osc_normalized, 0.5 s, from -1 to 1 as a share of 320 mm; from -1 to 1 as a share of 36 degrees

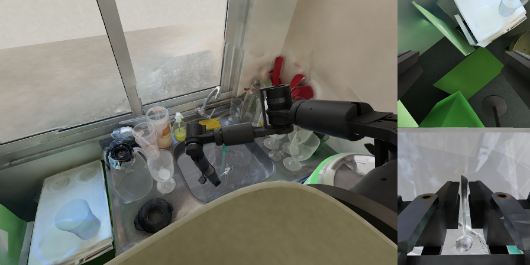R 456 -338 -72, 4 -34 -94, 99 12 0, 9. L 458 426 410, 28 -1 -96, -64 -75 -18, 78. Base. Head -32 46. Camera 107 -31 730, 59 -37 -72, -52 -85 1

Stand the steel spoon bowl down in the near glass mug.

[-0.049, -0.138, 0.280, -0.042, -0.154, -0.409, 1.00, 0.000, 0.000, 0.000, 0.000, 0.000, 0.000, -1.00, 0.000, 0.000, 0.002, 0.000, 0.000]
